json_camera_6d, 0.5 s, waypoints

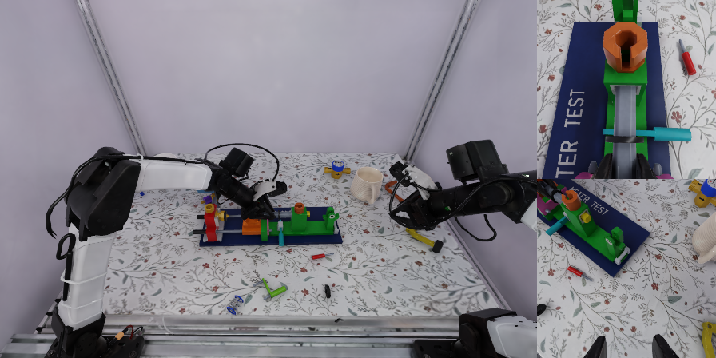R 310 76 610, -42 25 87, 76 -43 49, 33. L 8 104 767, 72 52 46, 2 65 -76, 16. Camera 660, -2 -77 -64
{"right": {"position": [0.310, 0.076, 0.610], "rotation": [-0.495, -0.869, 0.008, 0.759, -0.428, 0.490], "gripper": 0.033}, "left": {"position": [0.008, 0.104, 0.767], "rotation": [0.693, -0.556, -0.460, 0.015, 0.648, -0.761], "gripper": 0.016}}

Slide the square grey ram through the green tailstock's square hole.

{"right": {"position": [0.310, 0.076, 0.610], "rotation": [-0.496, -0.869, 0.007, 0.759, -0.429, 0.490], "gripper": 0.032}, "left": {"position": [0.017, 0.102, 0.768], "rotation": [0.690, -0.554, -0.465, 0.016, 0.655, -0.756], "gripper": 0.000}}
